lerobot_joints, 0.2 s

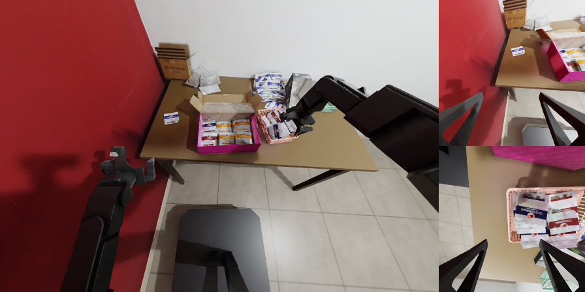R joints -57 35 59 -51 11 81 16, 613 -349 135, 1 0 -100, 99 13 1, 90. L joints -26 -13 10 122 8 0 -39, 416 311 195, 85 11 -52, 4 -99 -15, 99. Torso joints 20. Base. Camera 219 24 637, 50 -2 -87, -2 -100 2
{"right_j1.pos": -57.1, "right_j2.pos": 35.3, "right_j3.pos": 58.5, "right_j4.pos": -50.9, "right_j5.pos": 11.3, "right_j6.pos": 80.9, "right_j7.pos": 15.7, "right_grip.pos": 90, "left_j1.pos": -26.0, "left_j2.pos": -13.2, "left_j3.pos": 10.5, "left_j4.pos": 122.0, "left_j5.pos": 8.1, "left_j6.pos": -0.2, "left_j7.pos": -39.1, "left_grip.pos": 99, "t1.pos": 20.0, "forward.pos": 0.0, "left.pos": 0.0, "turn_left.pos": 0.0}

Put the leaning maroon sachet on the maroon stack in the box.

{"right_j1.pos": -57.1, "right_j2.pos": 35.4, "right_j3.pos": 58.5, "right_j4.pos": -50.9, "right_j5.pos": 11.3, "right_j6.pos": 80.9, "right_j7.pos": 15.6, "right_grip.pos": 89, "left_j1.pos": -25.9, "left_j2.pos": -13.2, "left_j3.pos": 10.5, "left_j4.pos": 122.0, "left_j5.pos": 8.1, "left_j6.pos": -0.2, "left_j7.pos": -39.1, "left_grip.pos": 99, "t1.pos": 20.0, "forward.pos": 10.1, "left.pos": 0.1, "turn_left.pos": 0.2}
